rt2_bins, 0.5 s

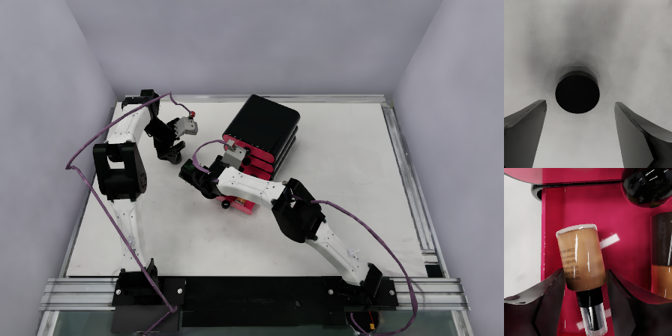R 363 96 47, 72 -26 -64, -46 -87 -16, 38. L 464 292 61, 8 -40 -91, -97 -25 2, 71. Camera -147 7 965, 51 0 -86, 0 -100 0

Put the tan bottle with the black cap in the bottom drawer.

0 128 127 118 127 129 128 255 128 128 128 128 128 128 50
